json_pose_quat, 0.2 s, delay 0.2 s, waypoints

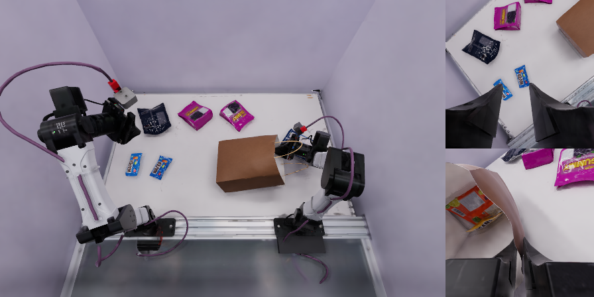R 321 -225 105, 40 91 -11, 82 -41 -41, 8. L 241 295 395, 66 -45 -61, -64 -76 -13, 44. Camera -163 14 969, 49 -1 -87, -1 -100 1
{"right": {"position": [0.321, -0.225, 0.105], "rotation": [0.475, -0.696, -0.266, -0.468], "gripper": 0.008}, "left": {"position": [0.241, 0.295, 0.395], "rotation": [0.095, 0.832, -0.332, 0.433], "gripper": 0.044}}

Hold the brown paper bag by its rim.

{"right": {"position": [0.314, -0.223, 0.084], "rotation": [0.497, -0.698, -0.242, -0.455], "gripper": 0.000}, "left": {"position": [0.241, 0.294, 0.395], "rotation": [0.092, 0.833, -0.334, 0.430]}}
